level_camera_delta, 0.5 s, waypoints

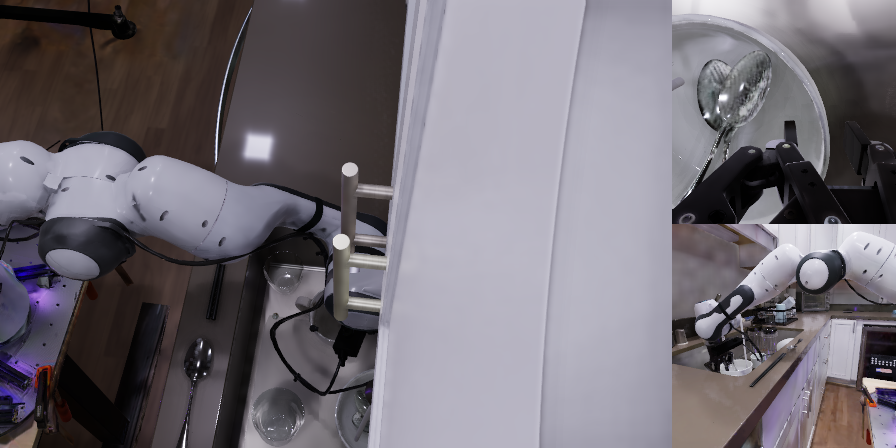R 105 1277 395, -6 99 -16, 35 17 92, 40. Camera 1135, 0 87 48, 100 0 0

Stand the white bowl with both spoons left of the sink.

R501498500500499501461
